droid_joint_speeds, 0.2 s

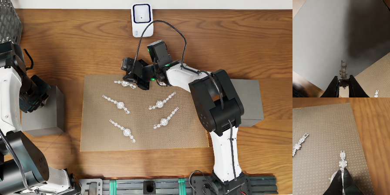R joints 25 128 78 -5 -45 -44, 399 71 37, 7 81 -58, 100 -9 -1, 2. L joints 19 93 77 -75 1 -32, 264 340 149, -1 -1 -100, 79 -62 0, 11. Camera -8 32 903, 36 -4 -93, -3 -100 3

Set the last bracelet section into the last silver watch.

[-0.01, 0.01, -0.03, 0.03, -0.01, -0.01, 0.98, -0.37, 0.29, 0.38, -0.10, -0.03, -0.66, 0.94]
